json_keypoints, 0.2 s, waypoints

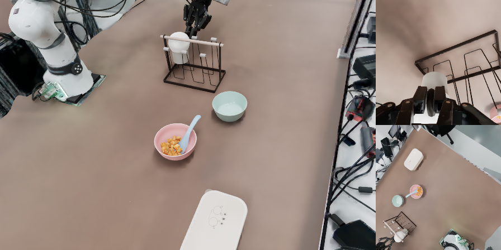R 414 282 138, -24 -47 -85, 89 -45 0, 11. Camera 879 -595 741, -35 56 -75, 91 41 -12
{"arm": {"points": [442.5, 339.2, 239.8, 400.2, 289.2, 138.0, 428.0, 275.3, 138.0]}}

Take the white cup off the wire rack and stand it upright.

{"arm": {"points": [434.7, 357.0, 259.9, 396.8, 305.1, 158.1, 415.0, 296.0, 158.0]}}
